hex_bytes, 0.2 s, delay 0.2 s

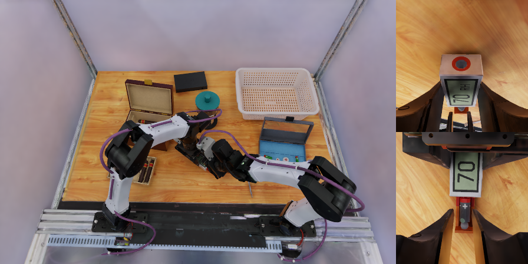R 42 931 379, -52 75 41, 62 0 78, 23. L -9 955 428, 6 100 -1, 64 -4 77, 40. Camera 976, -1 86 50, 100 2 0

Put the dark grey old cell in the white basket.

7E6800836800800800B93802806800800800800FFF
